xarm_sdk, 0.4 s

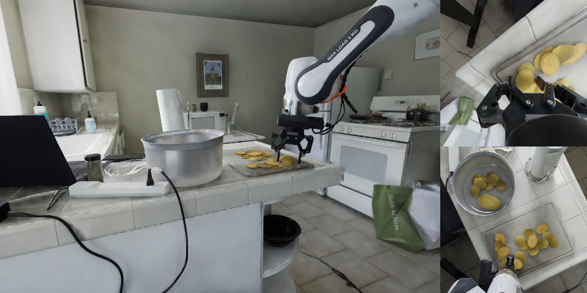R 579 -45 18, 13 -3 -99, 86 50 10, 68. Camera 219 692 243, 67 -71 -21, -73 -68 -3
arm.set_servo_cartesian([579.1, -44.9, 17.6, 174.4, 5.1, 119.5])
arm.set_gripper_position(663)

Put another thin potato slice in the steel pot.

arm.set_servo_cartesian([574.9, -42.9, 16.7, 173.6, 4.2, 119.4])
arm.set_gripper_position(440)
